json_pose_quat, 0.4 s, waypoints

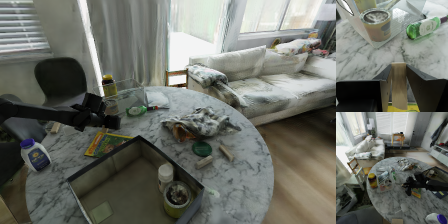R 587 106 50, 68 34 -65, 43 -90 -2, 20. Camera 223 -507 562, 68 46 -57, 57 -82 1
{"arm": {"position": [0.587, 0.106, 0.050], "rotation": [0.102, -0.885, -0.198, -0.408], "gripper": 0.020}}

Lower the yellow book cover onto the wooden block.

{"arm": {"position": [0.551, 0.058, 0.095], "rotation": [0.026, -0.955, -0.224, -0.195], "gripper": 0.014}}
